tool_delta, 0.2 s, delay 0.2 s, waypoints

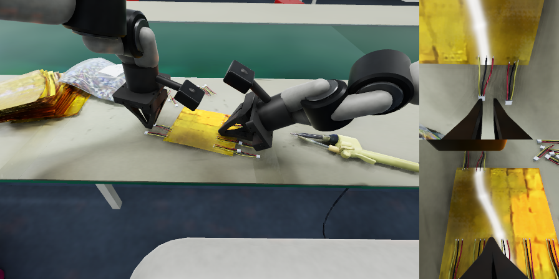R 33 288 304, -76 62 21, 27 0 96, 0. L -123 288 331, -8 100 1, -25 -1 -97, 11. Base. Camera 302, 1 72 70, 100 -1 0

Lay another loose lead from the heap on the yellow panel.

R500500500500500499500 L504492497502508500501 B500500500
